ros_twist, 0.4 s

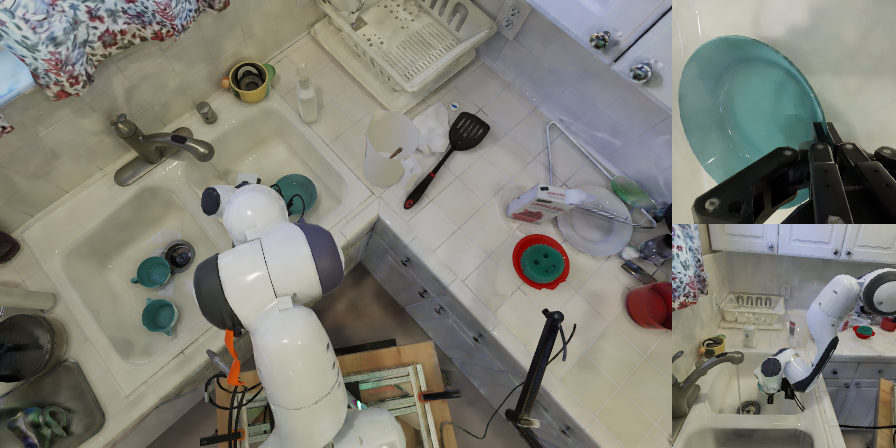R 605 81 -123, 21 -36 -91, -47 78 -42, 4. Camera 198 -41 1003, 28 -5 -96, -15 -99 0

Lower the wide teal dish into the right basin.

twist: {linear: {x: -0.009, y: -0.003, z: -0.058}, angular: {x: -0.13, y: -0.04, z: 0.00}}
gripper: {position: 0.000}
